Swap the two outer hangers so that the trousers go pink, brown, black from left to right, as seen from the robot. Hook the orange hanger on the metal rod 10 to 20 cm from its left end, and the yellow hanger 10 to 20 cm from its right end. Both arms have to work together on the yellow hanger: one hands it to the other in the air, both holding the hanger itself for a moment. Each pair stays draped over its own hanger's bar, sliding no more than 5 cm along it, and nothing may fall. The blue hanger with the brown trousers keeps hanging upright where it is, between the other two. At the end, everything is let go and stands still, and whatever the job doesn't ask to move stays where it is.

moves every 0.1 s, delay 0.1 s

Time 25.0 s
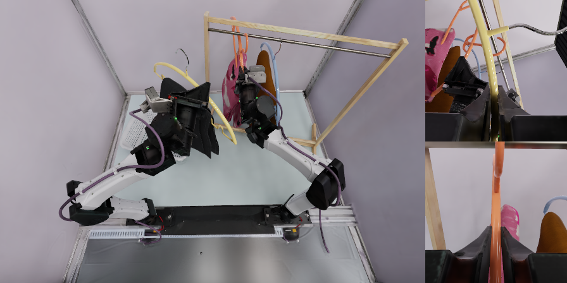C560 R525615403491458590600500509010 L494598361513484598522404481006

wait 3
R501501505
R501501510501502500490
R501502514
R499503516
R499501515
R499497512
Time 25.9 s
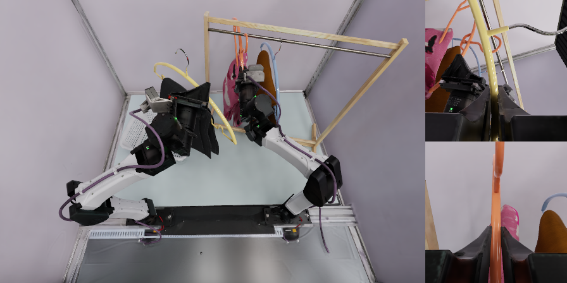C560 R526618407493459591600499507010 L494598361513484598522404481006

R499496512
R498499513
R497502512
R496503511497498500490
R495503510495497500490
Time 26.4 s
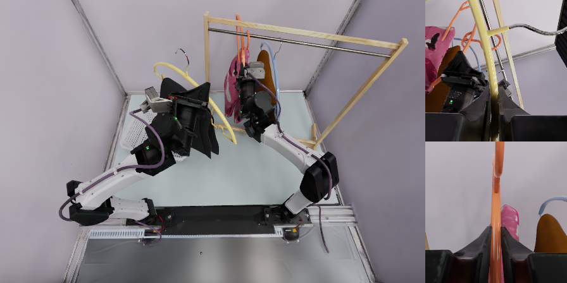C560 R528618411495457590600499505010 L494598361513484598522404481006

R494500506493497500490
R494500504491497500490
R494504501489497500490
R495508499488497500490
R496509498488498500490
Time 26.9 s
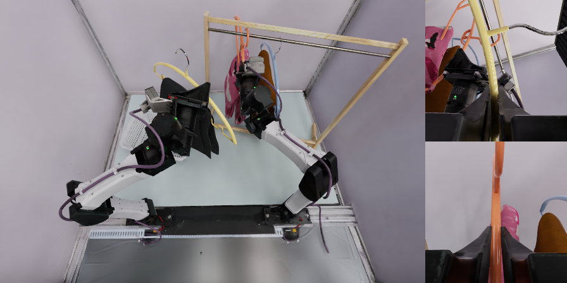C560 R527618413494463593600499506010 L494598361513484598522404481006

R498506496490498500490
R499500494493499501490
R500501494495499501490
R500501494496499501490
R500501495496500501490
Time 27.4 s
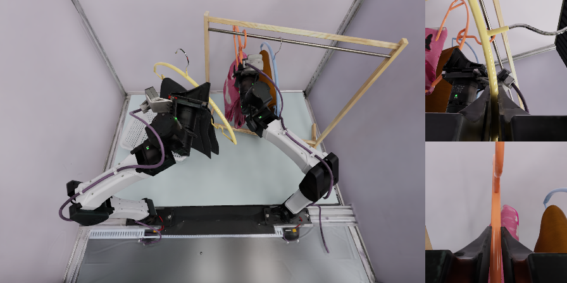C560 R527619413493470595600498507010 L494598361513484598522404481006

R500501494496500501490
R500501495497500501490
R502501497
hold
hold
